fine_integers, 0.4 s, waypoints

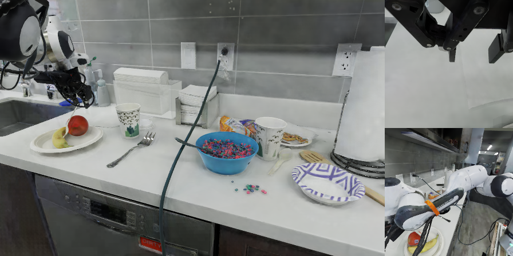R 586 593 76, 24 11 -96, 36 -93 -2, 48. Camera 149 -364 366, 71 59 -39, 63 -77 -1
58601,59261,7623,-29982,-5613,-3981,4770

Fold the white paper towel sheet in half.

60083,60556,4683,-29904,-6198,-4446,4832
